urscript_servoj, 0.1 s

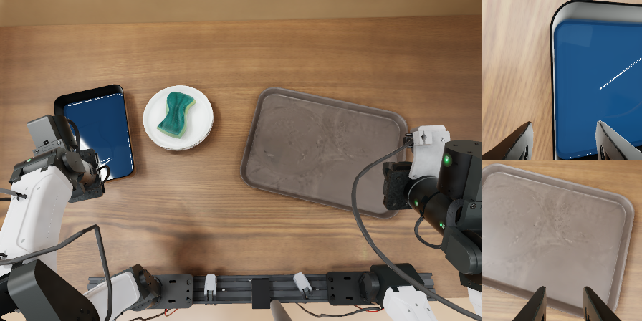R joints 3 44 54 -61 1 0, 216 -241 244, 63 2 -78, 3 -100 0, 26. L joints 23 81 47 -41 -10 -79, 251 387 91, 18 25 -95, 95 20 23, 44. Camera 62 33 790, 30 1 -95, -2 -100 -1
servoj([0.0463, 0.7722, 0.9404, -1.0563, 0.0118, 0.0068]) # right
rq_move(185) # right
servoj([0.3955, 1.4155, 0.8266, -0.7078, -0.1798, -1.3821]) # left
rq_move(136) # left

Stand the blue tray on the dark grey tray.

rq_move(183) # right
servoj([0.4016, 1.5158, 0.7746, -0.5934, -0.1771, -1.3737]) # left
rq_move(139) # left
